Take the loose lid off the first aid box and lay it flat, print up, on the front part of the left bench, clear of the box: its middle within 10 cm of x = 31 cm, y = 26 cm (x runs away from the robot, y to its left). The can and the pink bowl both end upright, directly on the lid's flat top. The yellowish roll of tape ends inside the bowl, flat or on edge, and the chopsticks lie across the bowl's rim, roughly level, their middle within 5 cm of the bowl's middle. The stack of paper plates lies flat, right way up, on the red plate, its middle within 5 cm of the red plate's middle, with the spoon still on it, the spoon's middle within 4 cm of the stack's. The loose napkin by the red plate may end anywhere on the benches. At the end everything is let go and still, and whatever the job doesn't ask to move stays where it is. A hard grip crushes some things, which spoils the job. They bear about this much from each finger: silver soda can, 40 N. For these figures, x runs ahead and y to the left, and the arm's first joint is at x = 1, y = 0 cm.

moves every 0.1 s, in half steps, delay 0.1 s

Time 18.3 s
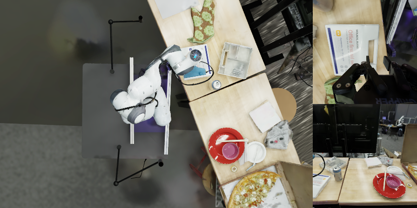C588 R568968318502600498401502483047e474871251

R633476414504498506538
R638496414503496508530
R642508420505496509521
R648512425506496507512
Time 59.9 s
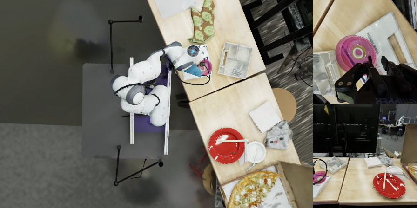C588 R583983322521597490409524534033e473876273

R498498495
R498498495
R498498495
R498498495
R498500495
R498500495
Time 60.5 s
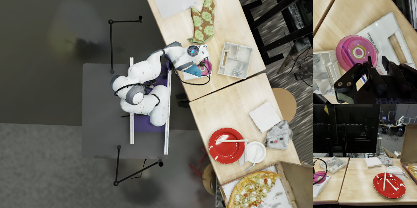C588 R583983322522597490409524534034e472876273

R498500495
R497500497
hold
hold
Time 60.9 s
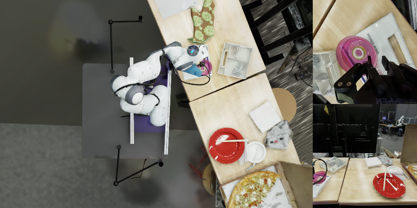C588 R583983321522597489409524534034e472876273

R496486500502508501500
R493470501506516501500
R491444500511532500500
R491424500516544498500
